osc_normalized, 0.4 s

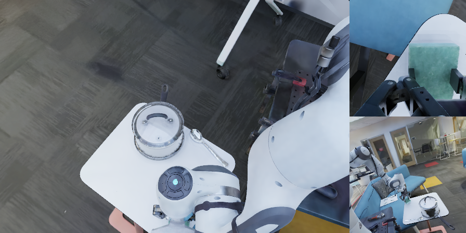R 368 404 37, -3 -2 -100, 96 28 -3, 50. Camera 313 594 974, 17 -47 -87, -94 -34 0

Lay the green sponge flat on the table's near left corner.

[0.001, -0.001, -0.050, -0.002, 0.003, -0.002, 0.79]
